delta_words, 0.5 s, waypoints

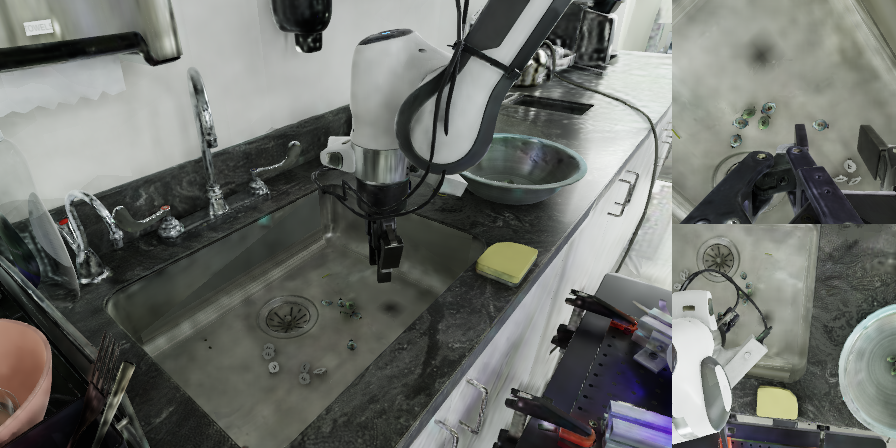R 57 420 557, 0 100 -1, 17 -1 -99, 40. Camera 572, -2 52 86, 100 3 0

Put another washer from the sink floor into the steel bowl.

R left 47 down 99 near 26 ccw 2 open 1
